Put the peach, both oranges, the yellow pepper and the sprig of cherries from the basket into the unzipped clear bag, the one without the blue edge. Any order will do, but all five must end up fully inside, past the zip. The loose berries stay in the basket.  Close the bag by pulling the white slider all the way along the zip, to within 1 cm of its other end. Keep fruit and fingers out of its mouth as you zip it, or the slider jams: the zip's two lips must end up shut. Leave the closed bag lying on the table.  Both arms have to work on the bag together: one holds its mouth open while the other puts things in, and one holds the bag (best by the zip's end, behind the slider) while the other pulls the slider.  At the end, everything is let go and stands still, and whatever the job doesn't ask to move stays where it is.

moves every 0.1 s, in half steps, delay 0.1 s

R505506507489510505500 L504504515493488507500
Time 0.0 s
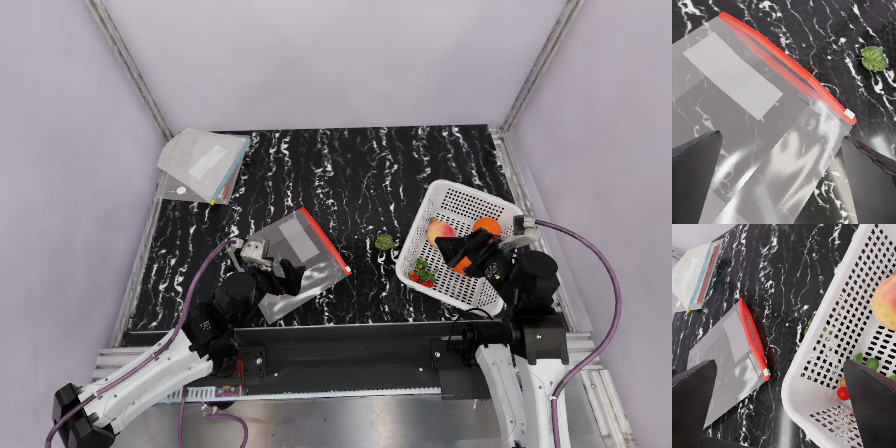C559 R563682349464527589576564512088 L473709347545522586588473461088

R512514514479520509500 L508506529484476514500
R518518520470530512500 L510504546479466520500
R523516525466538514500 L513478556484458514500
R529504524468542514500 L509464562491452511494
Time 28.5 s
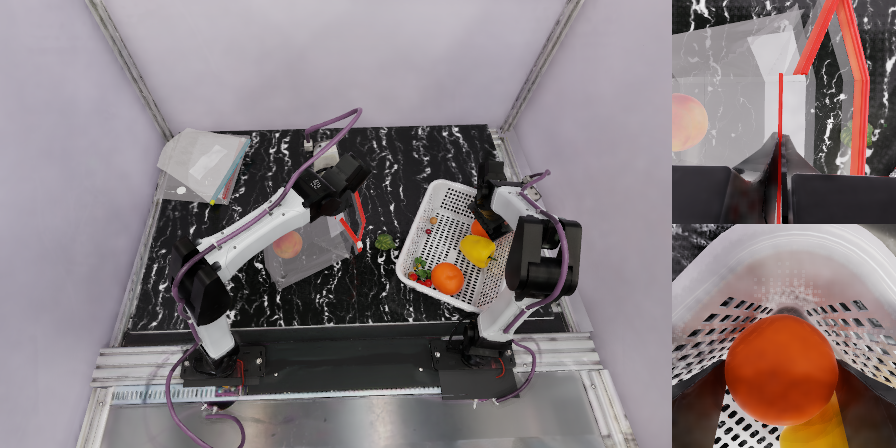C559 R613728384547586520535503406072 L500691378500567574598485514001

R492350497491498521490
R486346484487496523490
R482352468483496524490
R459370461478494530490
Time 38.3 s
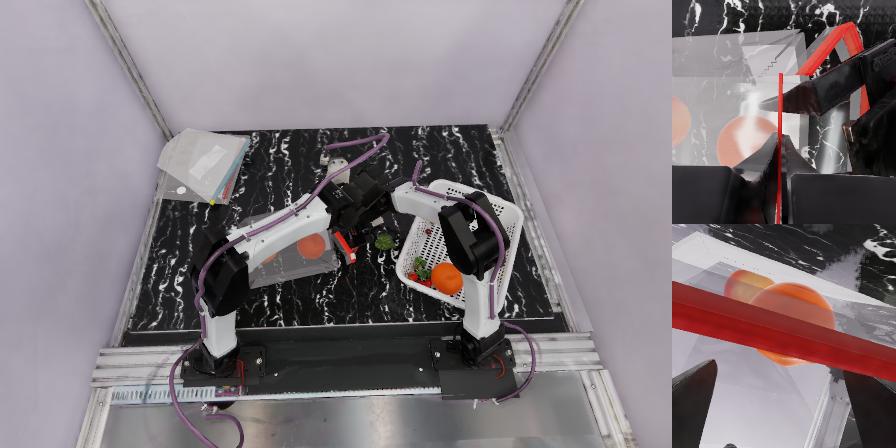C559 R491722370425564485541528413088 L495705377483568571598510514001

hold
R520476502
R537452507
R552430506
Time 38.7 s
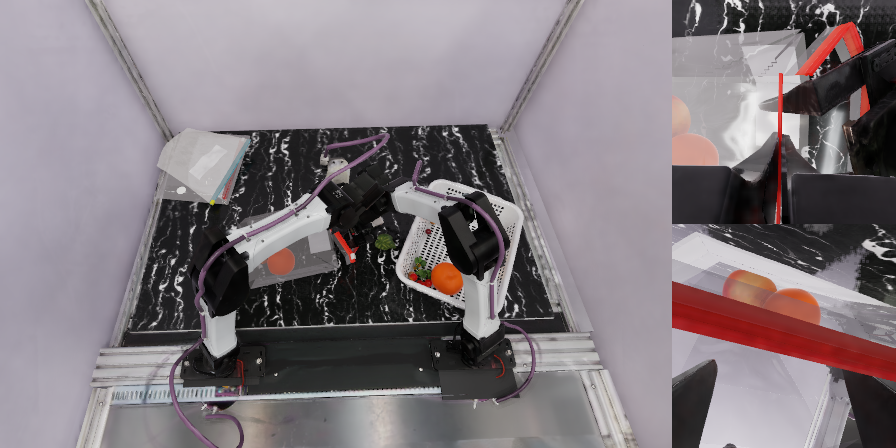C559 R493722370426565484541524412088 L495705377483568571598510514001

R561406512
R559384511507496507500
R553372509511494509500
R552370506509494509500
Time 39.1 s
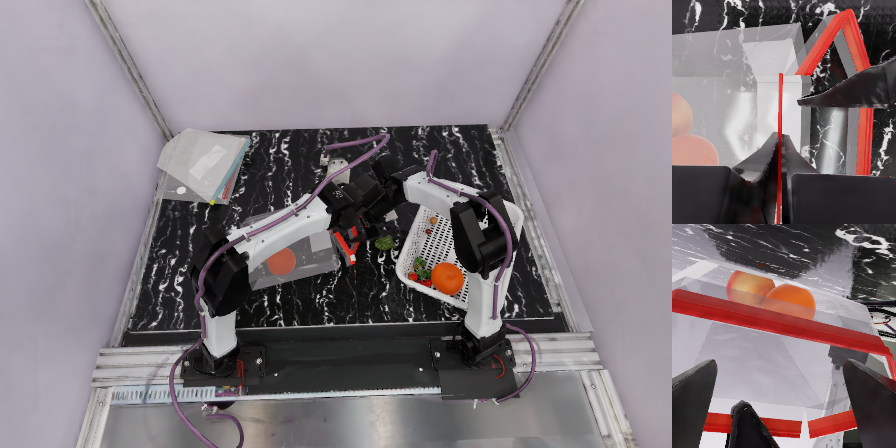C559 R502712374426566484539523411088 L496705377483568571598510514001

R550376502507492507500
R552378500505494507500
R539402495505494507500
R541404493503494506500
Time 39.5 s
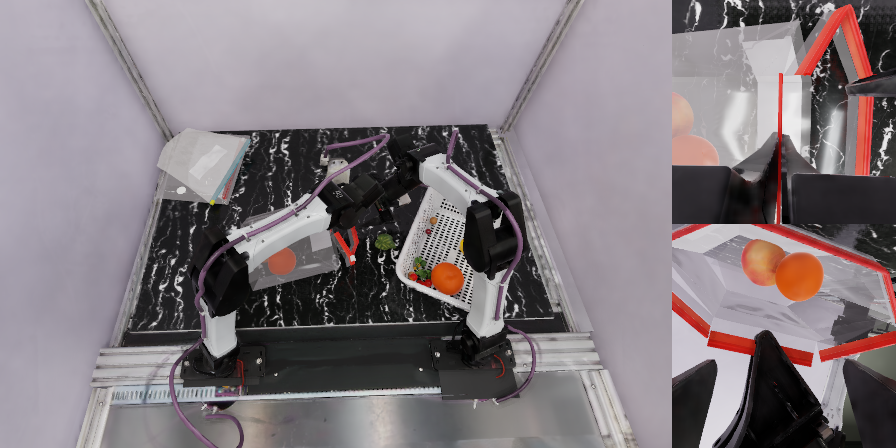C559 R509700377426566485540524411088 L496705377483568571598510514001

R545402493503494506500
R552388500505494507500
R544410499505494507500
R557440495499500496500
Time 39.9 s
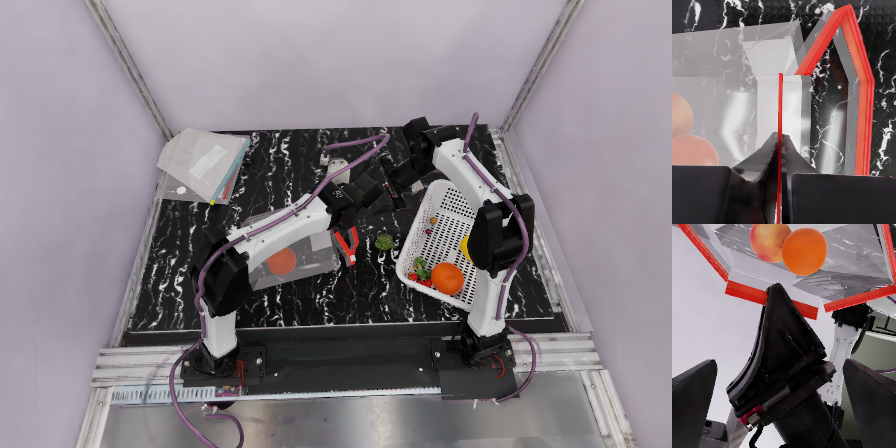C559 R516687379425565487539528412088 L496705377483568571598510514001

R569468492490506487500
R587474499488512480500
R572480503494510483500
R575492495495512477500 L492486497
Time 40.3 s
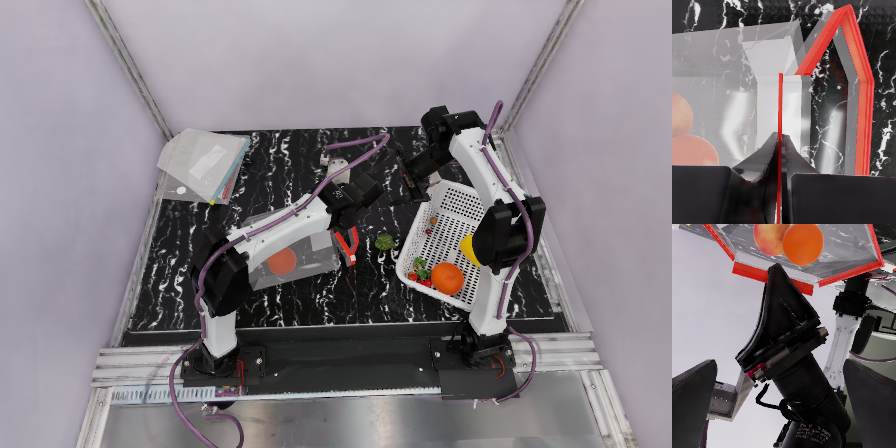C559 R527683381428569489534521408088 L496705377483568571599510514001

R578504488491514473500 L482472496
R572504487493514473500 L478468495
R581504484494520467500 L469452492
R583504478494524463500 L459436491
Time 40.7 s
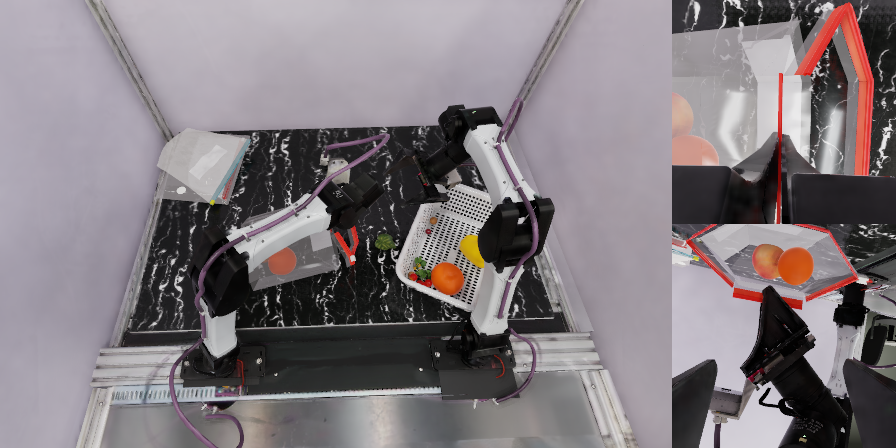C559 R537687381437577490529512405088 L495705377483569571598510514001

R587506468493530457500 L453420488
R591506463494534453500 L451414488
R595510463492536451500 L473420493501502490500
R599514464492536451500 L493432495502502482500
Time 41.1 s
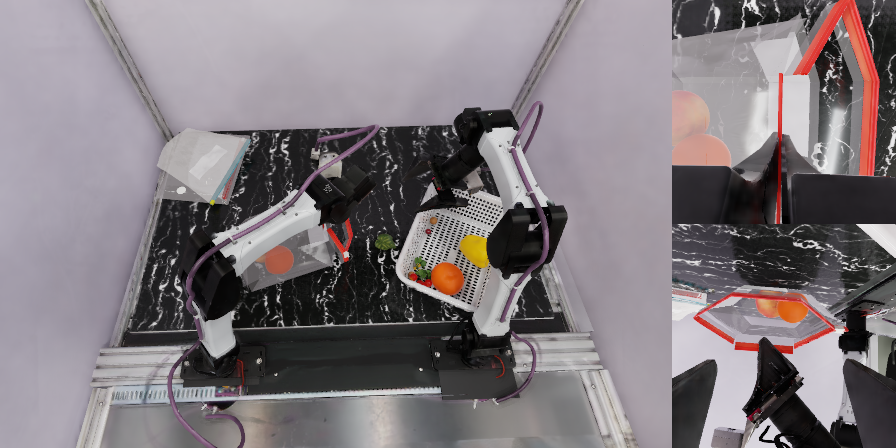C559 R549690378452587495517503401088 L490697377484569571599508515001

R601520466490538450500 L512450498505502478500
R603522466490538450500 L524462499505504476500
R601520466490538450500 L534466502505502474500
R601518466492538449500 L542466505508502469500
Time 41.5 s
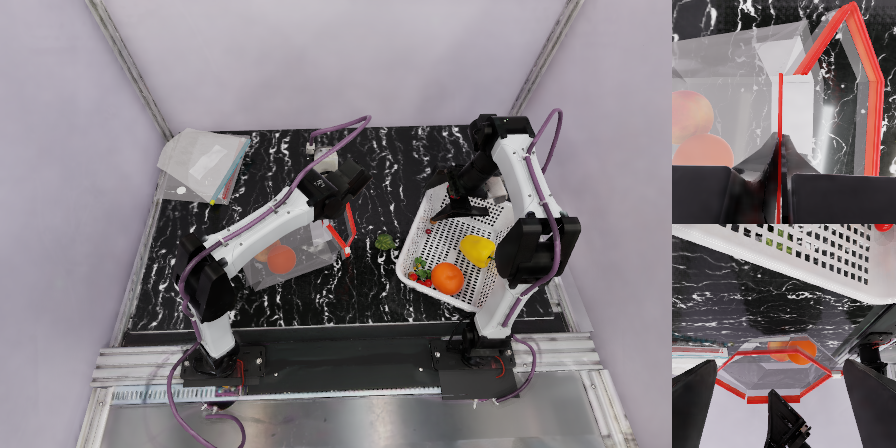C559 R561695375467594496502496400088 L492696377488570570599503514001

R603518464492538449500 L545466508510500467500
R603518464492540449500 L547466510510500465500
R605518467492540449500 L535466506509500473500
R605518467491540446500 L524468503508500481500
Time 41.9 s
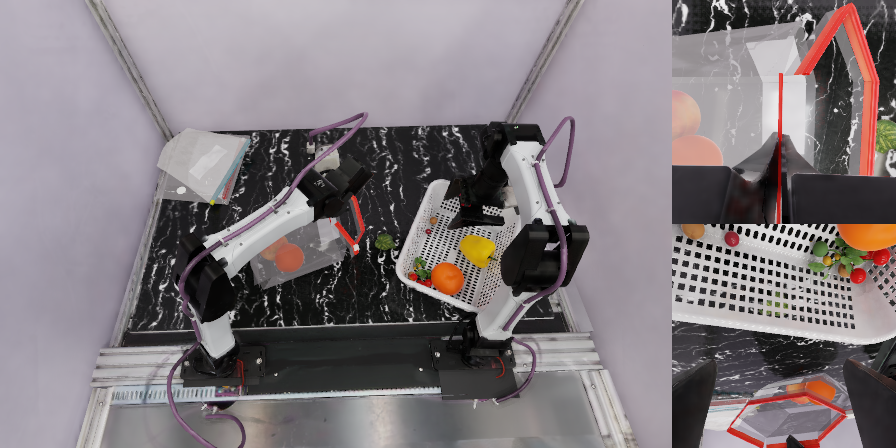C559 R576701371489599493481491402088 L498695378495569572598491515001

R607516467491538446500 L514472500506500487500
R607516467491538446500 L510472499505500489500
R582506472495528459500 L508474497505502491500
R578502471495526461500 L508472497505502491500
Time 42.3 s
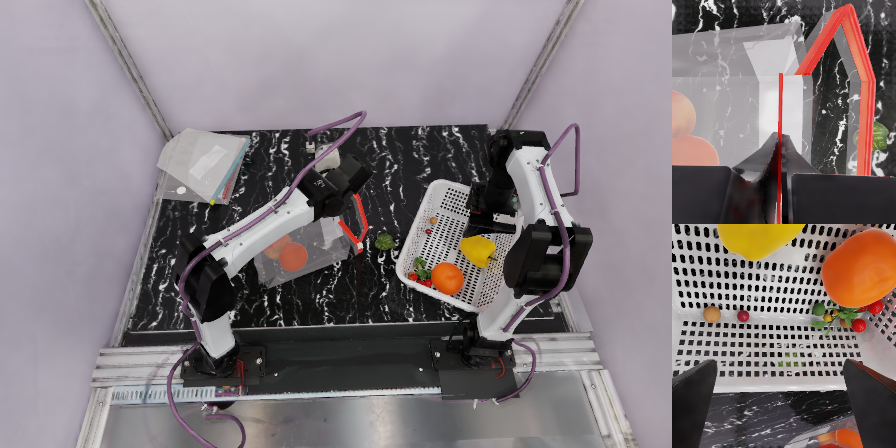C559 R587705368505599487465490407088 L498695379496569572598489515001

R572498475496524463500 L506474497505502493500
R572500473496524463500 L504476499505502493500
R557496477498518469500 L504484500
R551494478497516471500 L502492502
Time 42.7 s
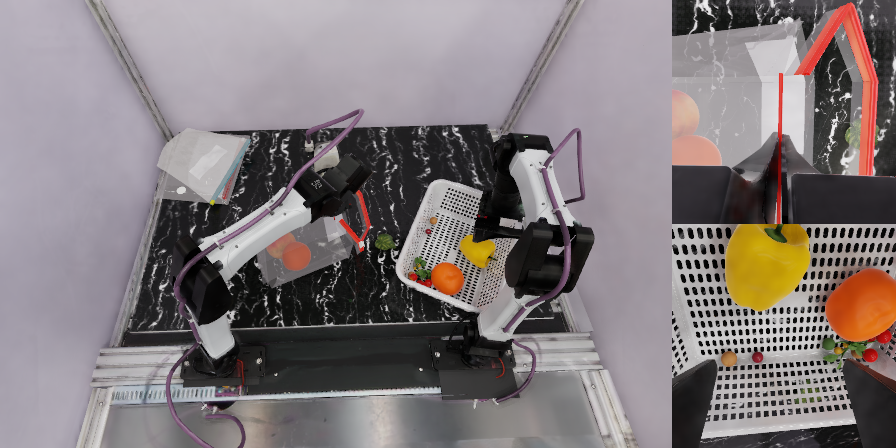C559 R595708365516597482454491411088 L499691378500567574598485514001

R549490482499514474500
R547492482499512474500
R545494479497512475500
R543494481497510477500
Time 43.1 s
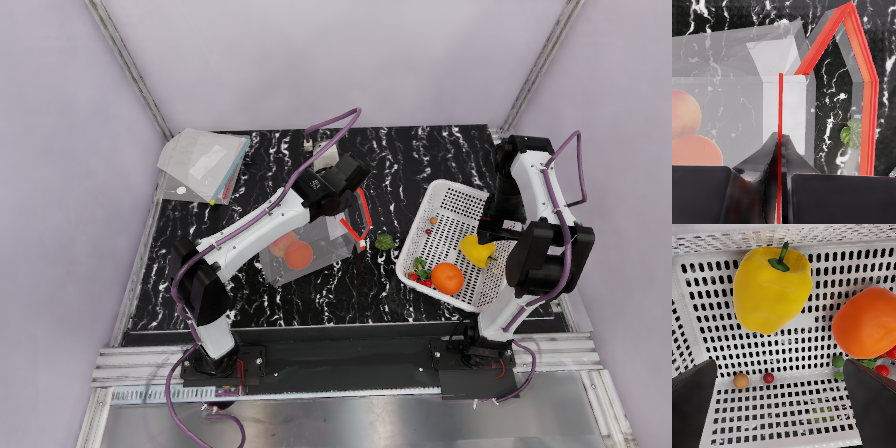C559 R599708364521596480449494414088 L500691378500567574598484514001

R542492483499510478500
R542494483497510479500
R538494483497508479500
R532492486498506482500
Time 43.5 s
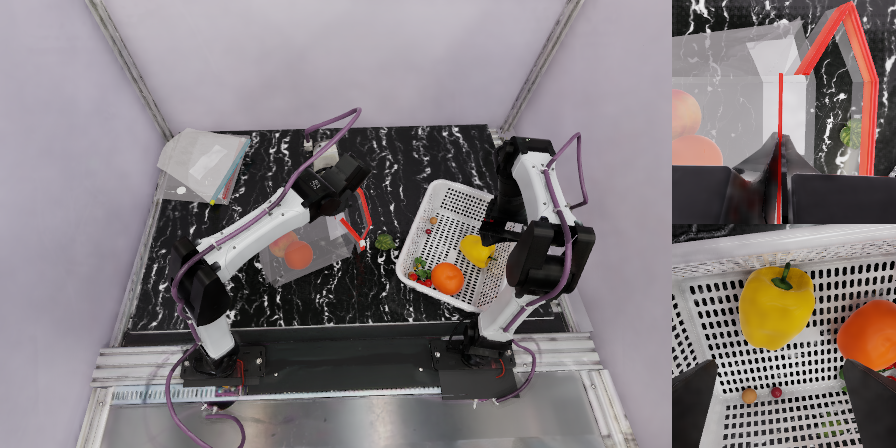C559 R602709363525595479445496416088 L500691378500567574598484514001

R526492485498504486500
R524492487498502488500
R522492489498502488500
R522492489498502488500
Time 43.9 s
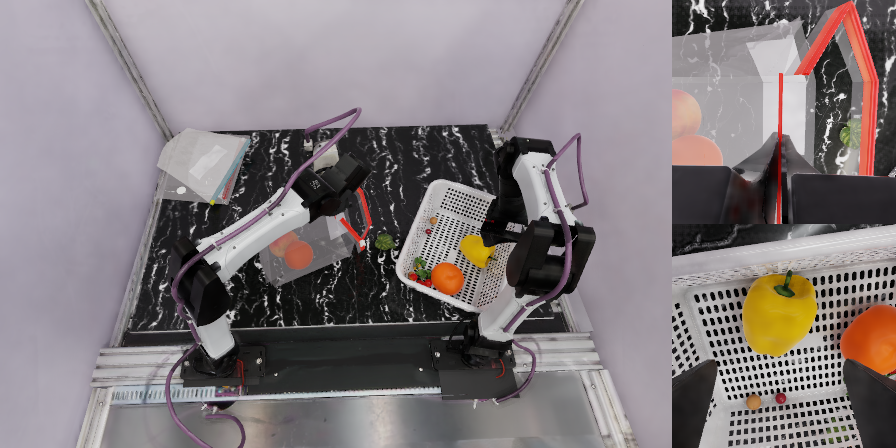C559 R603709363526594478445496417088 L500691378500567574598484514001

R520492488498500488500
R518492488497500490500
R511492489499500494500
R507492493
